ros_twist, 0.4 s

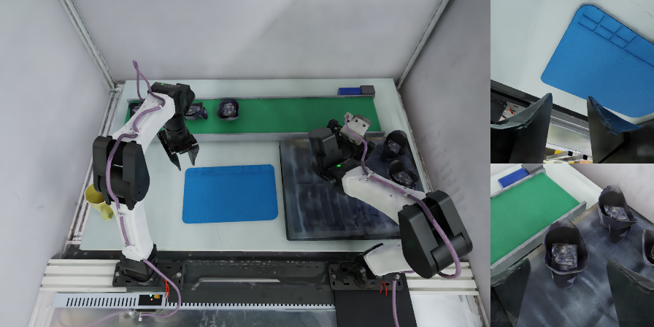R 352 -284 164, 72 -64 -25, -66 -75 3, 84. L 311 216 120, -9 7 -99, 51 -85 -11, 37. Camera -173 9 950, 50 2 -86, 1 -100 -2

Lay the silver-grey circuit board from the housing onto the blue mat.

right_twist: {linear: {x: 0.000, y: 0.000, z: 0.000}, angular: {x: 0.00, y: 0.00, z: 0.00}}
right_gripper: {position: 0.085}
left_twist: {linear: {x: 0.104, y: -0.059, z: 0.016}, angular: {x: -0.27, y: -0.22, z: 0.64}}
left_gripper: {position: 0.036}
